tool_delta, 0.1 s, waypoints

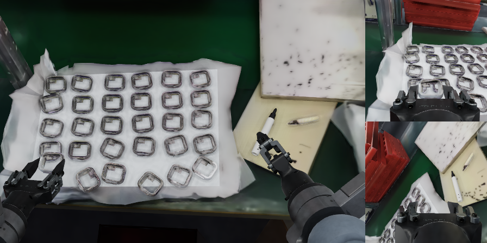R 159 799 339, -19 61 77, 57 71 -42, 61. L -269 891 343, 17 57 81, 99 -12 -12, 49. Camera 989, 0 90 44, 100 0 0

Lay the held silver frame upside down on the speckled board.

R506456522498486535499 L552581507470503482486
